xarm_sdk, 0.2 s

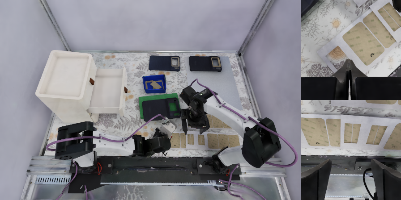R 148 -185 90, 0 -1 -100, 4 -100 1, 69. L 121 -57 48, 60 -55 -59, -65 -76 5, 0. Camera -182 7 951, 51 2 -86, 1 -100 -1
right.set_servo_cartesian([147.8, -184.8, 90.4, 179.4, 0.2, 2.5])
right.set_gripper_position(669)
left.set_servo_cartesian([121.5, -56.7, 48.1, 175.4, -53.8, -36.8])
left.set_gripper_position(0)

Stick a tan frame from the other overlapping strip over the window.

right.set_servo_cartesian([144.4, -142.7, 81.2, 179.9, 0.0, 0.1])
right.set_gripper_position(670)
left.set_servo_cartesian([109.7, -60.2, 54.5, 176.0, -63.5, -42.1])
